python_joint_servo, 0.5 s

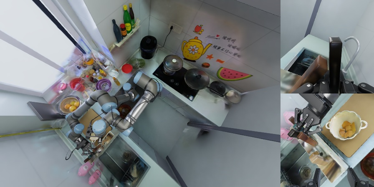R joints -305 -115 -58 -68 86 47, -549 370 419, -34 37 -86, 94 16 -30, 50. L joints -139 -53 67 -76 344 -144, -746 477 296, -64 -73 -22, -74 53 41, 17. Camera -372 -5 1201, 27 3 -96, 2 -100 -3
right.servo_j([-5.331, -1.999, -1.013, -1.187, 1.498, 0.820])
right.gripper.move(0.050)
left.servo_j([-2.431, -0.918, 1.164, -1.319, 5.996, -2.519])
left.gripper.move(0.017)

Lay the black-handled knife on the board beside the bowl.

left.servo_j([-2.431, -0.935, 1.112, -1.252, 5.996, -2.519])
left.gripper.move(0.000)
